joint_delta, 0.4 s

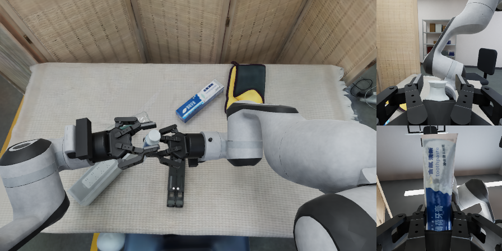R joints -7 29 17 -131 95 84 -22, 435 92 244, -9 96 27, -99 -11 4, 32. L joints -23 -5 34 -150 -89 93 100, 436 75 321, 19 -98 1, -98 -19 1, 52. Camera 235 -25 864, 39 1 -92, 0 -100 -1

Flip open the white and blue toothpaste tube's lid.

R500500500500500500500468 L498503496501493507508460
